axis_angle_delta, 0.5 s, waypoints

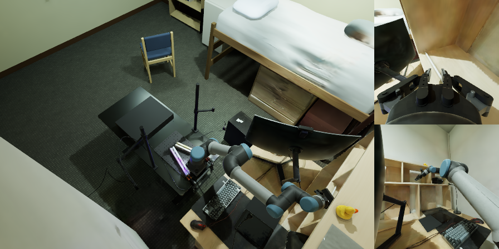R 852 186 546, 38 70 -61, 88 -47 1, 29. Camera 489 -639 1871, -38 40 -83, 73 69 0

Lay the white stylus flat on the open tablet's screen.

position: 1.6 1.4 -1.2; rotation: 0.77 0.52 0.38 0.1; gripper: 2.9
